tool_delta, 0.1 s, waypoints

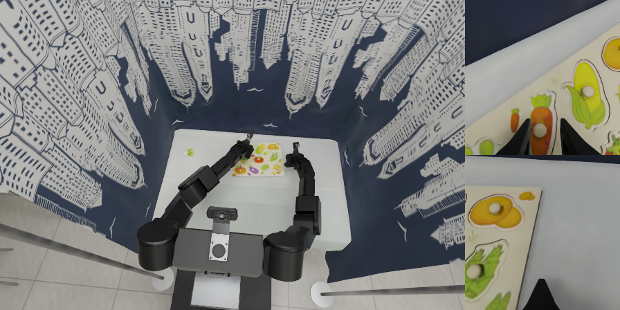R 331 1270 705, -27 68 69, 96 18 21, 0. L 115 1247 755, 44 66 61, 82 -1 -58, 23. Camera 1294, 1 87 49, 100 -1 0

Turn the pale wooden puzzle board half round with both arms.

R503495505501500499500 L510497493500502500477
